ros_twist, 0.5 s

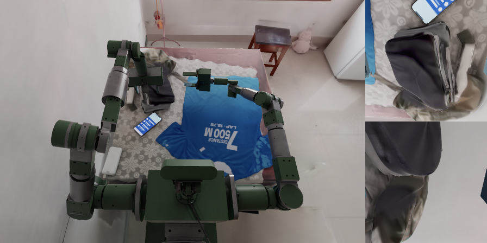R 693 -12 136, 15 98 -12, 1 12 99, 86. L 459 173 329, 18 1 -98, -7 100 0, 86. Camera -115 30 1073, 48 -2 -88, 0 -100 2

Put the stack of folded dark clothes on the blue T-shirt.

right_twist: {linear: {x: 0.003, y: 0.146, z: -0.067}, angular: {x: 0.01, y: 0.00, z: 0.08}}
right_gripper: {position: 0.086}
left_twist: {linear: {x: 0.000, y: 0.000, z: 0.000}, angular: {x: 0.00, y: 0.00, z: 0.00}}
left_gripper: {position: 0.086}
